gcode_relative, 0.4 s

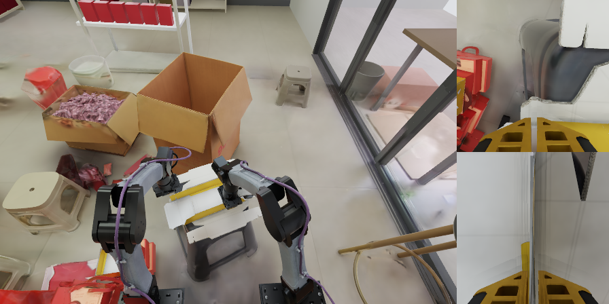R 326 -36 525, -2 4 -100, -94 -34 1, 3. L 389 215 538, 17 6 -98, 36 -93 1, 0. Camera -65 -1 1345, 63 -4 -77, -5 -100 2

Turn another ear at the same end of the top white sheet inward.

T1 G91 G1 X0.0 Y0.0 Z0.0 A0.0 B0.0 C0.0 S0.0
T2 G91 G1 X-4.0 Y-0.8 Z-9.9 A0.8 B0.5 C0.0 S0.0
